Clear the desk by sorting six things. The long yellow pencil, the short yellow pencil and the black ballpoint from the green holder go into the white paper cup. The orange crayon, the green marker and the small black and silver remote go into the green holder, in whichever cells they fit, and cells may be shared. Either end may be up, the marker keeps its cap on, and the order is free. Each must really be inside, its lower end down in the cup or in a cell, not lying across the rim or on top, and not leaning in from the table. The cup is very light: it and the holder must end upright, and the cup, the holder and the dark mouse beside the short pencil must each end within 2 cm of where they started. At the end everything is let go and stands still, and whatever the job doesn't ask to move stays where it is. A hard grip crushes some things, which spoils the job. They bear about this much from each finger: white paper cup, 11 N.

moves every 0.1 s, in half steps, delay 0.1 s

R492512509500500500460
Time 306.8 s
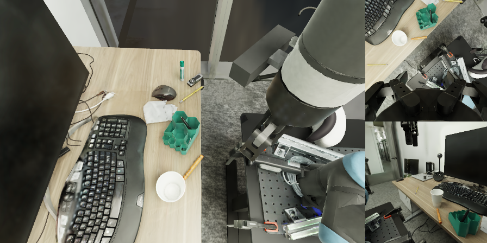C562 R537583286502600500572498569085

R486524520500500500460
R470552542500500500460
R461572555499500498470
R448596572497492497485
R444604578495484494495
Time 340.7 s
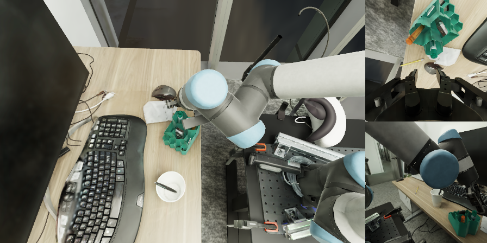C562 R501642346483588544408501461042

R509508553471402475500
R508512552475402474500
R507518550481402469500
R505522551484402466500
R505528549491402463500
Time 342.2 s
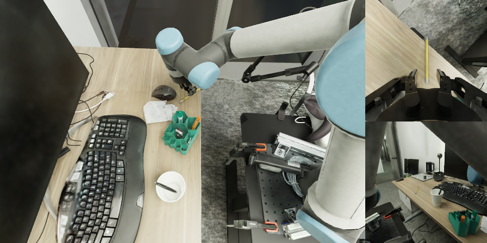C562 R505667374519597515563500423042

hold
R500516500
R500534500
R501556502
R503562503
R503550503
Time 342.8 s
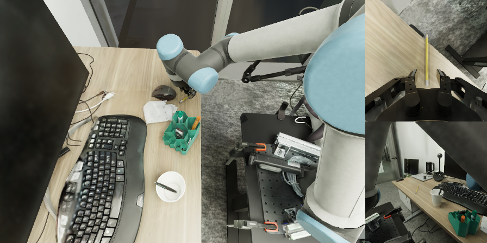C562 R505673374519597515564500423042

R503530503
R501512502500500500460
R503506500500500500460
R503502500500500500460
R501500502500500500473
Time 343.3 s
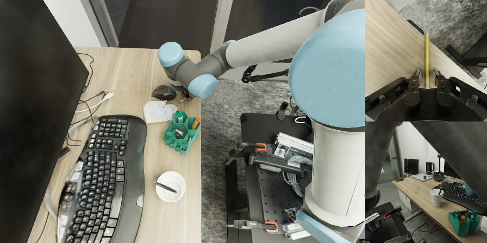C562 R505679375519597515564500423019

R501500502500500500488
R501500502500500500493
R501500502500500500493
R499482498500500500493
R499466496
R494430478
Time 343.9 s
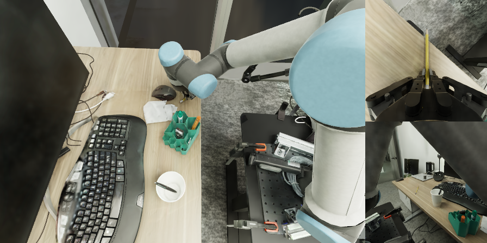C562 R506678374519597515564500423007

R490408464500502500493
R483386438500504503493
R480384425498506504493
R475386408493508514493
R473394402486510520493
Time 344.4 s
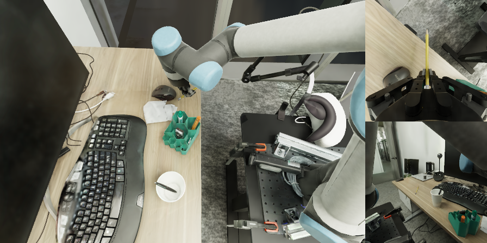C562 R503657363518597513562499421007

R472402392476512534493
R472410386472512541493
R473418380467514550493
R471424379465514554493
R470430375463514558493
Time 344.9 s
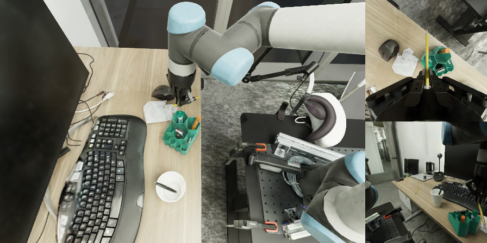C562 R497637338489599493554500416007

R470436372466512559493
R471444369468512560493
R471450369469512562493
R471458366470512560493
R472466365472510559493
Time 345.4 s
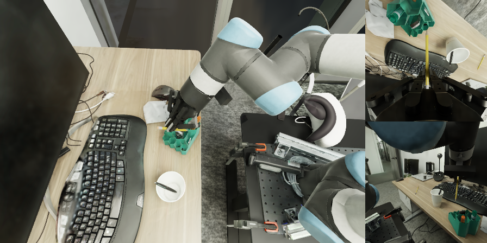C562 R490624309445578472545500411007

R474478361475506551493
R476486359478504545493
R477500367484502530493
R480510377489502520493
R485518410495500510493
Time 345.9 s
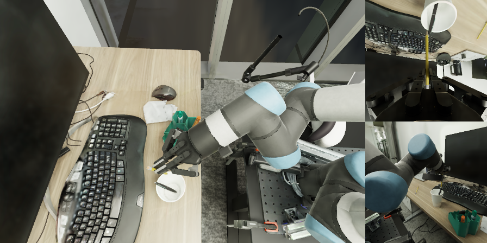C562 R485621279420549464541500409007

R492520436
R496514471
R499506487
hold
hold
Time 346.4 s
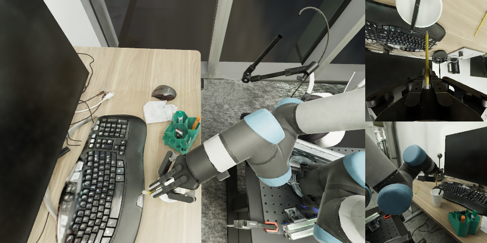C562 R483623268419546464541500409007

hold
R503514497
R506528498
R511552501
R512564505
R517574507
R515574508
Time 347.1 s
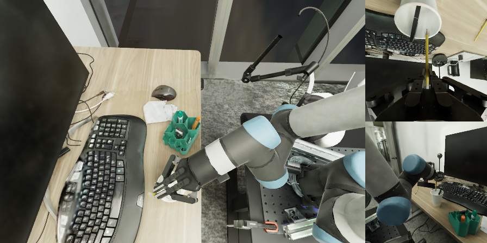C562 R485633269419546464541500409007

R515572505
R514568507
R511552504
R508536503
R504516502498500501517
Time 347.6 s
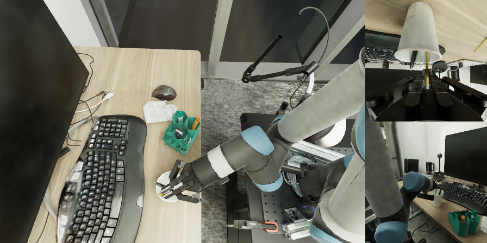C562 R488647270419546464541500409007

R501506502498500501517
R500500500500500500517
R500500500500500500508
hold
hold
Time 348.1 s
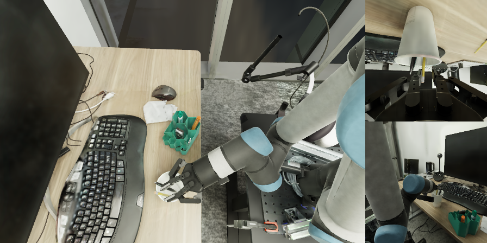C562 R488649270419545464541500409023

hold
hold
hold
hold
R501494489
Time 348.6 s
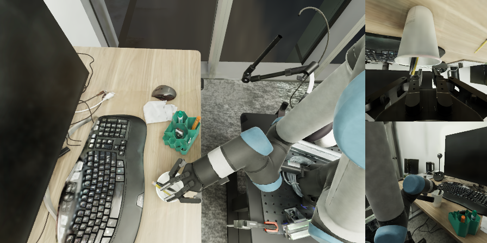C562 R488649270419545463541500409023

R502488475
R492492436502498496500
R481498405503498492500
R470510375515494471522
R468514369523490453522
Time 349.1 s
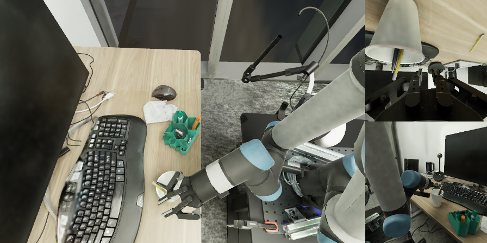C562 R486648258421549463542499409024

R469516379534484436522
R480508425524488458510
R481508432529488454500
R481514424534486444500
R473514399545482427500
